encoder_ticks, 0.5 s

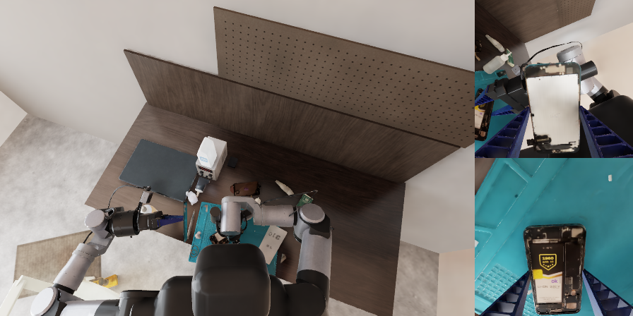R joints -70 -32 68 -107 -67 89 57, 271 -10 16, 0 0 -100, -85 -52 0, 67. L joints -3 69 -12 -102 161 68 124, 290 149 240, 12 -99 4, -34 0 94, 65. Camera 67 -30 1216, 42 -2 -91, -3 -100 1
1252,1687,2821,826,1286,3059,2691,67,2011,2831,1915,888,3878,2827,3461,65

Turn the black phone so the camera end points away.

1223,1685,2825,830,1251,3061,2536,56,2011,2831,1915,888,3878,2827,3461,59
